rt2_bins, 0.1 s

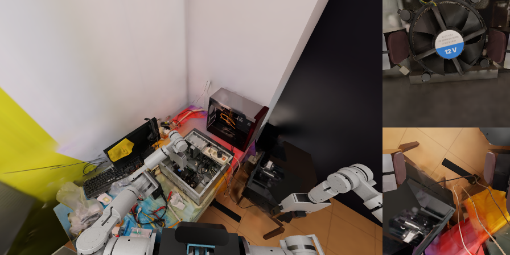R 230 -475 309, 1 0 -100, 1 100 0, 101. L 568 154 77, -4 -4 -100, -67 -74 5, 84. Camera -41 29 1313, 66 4 -75, 6 -100 0

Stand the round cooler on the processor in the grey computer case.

0 128 128 128 128 128 128 0 128 128 127 128 128 128 48
